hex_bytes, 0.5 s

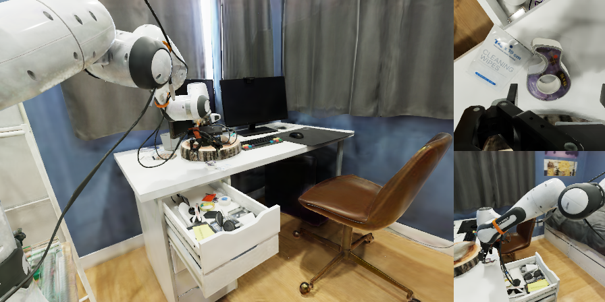R -109 317 1003, 5 99 15, -100 5 -2, 83. Camera 369, -2 28 96, 100 6 0

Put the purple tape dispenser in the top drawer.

7F67F37FE800800800008
